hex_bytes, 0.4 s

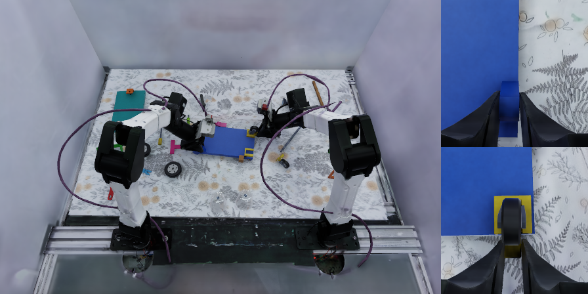R 141 886 582, -84 53 14, 16 0 99, 13. L -77 883 513, 71 70 -10, -14 0 -99, 14. Camera 937, -1 86 50, 100 1 0

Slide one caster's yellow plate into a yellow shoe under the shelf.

7EC8107DE7DF7EC814B157FA7F57EC80C8257D0FFF
